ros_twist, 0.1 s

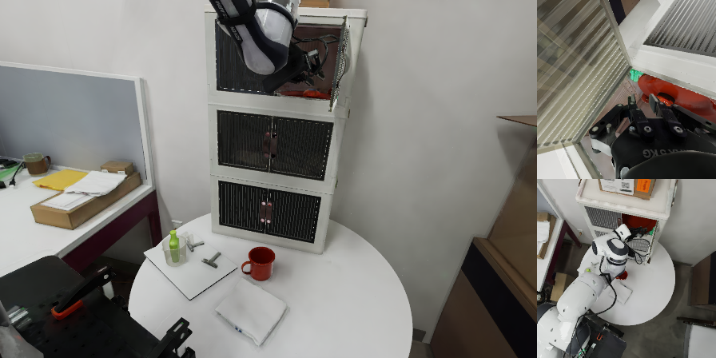R 828 -54 639, 82 -40 -41, 12 82 -56, 33. Camera 18 -353 685, 80 43 -41, 50 -86 6

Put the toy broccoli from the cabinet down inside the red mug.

twist: {linear: {x: 0.000, y: -0.004, z: -0.003}, angular: {x: 0.00, y: 0.00, z: 0.00}}
gripper: {position: 0.033}
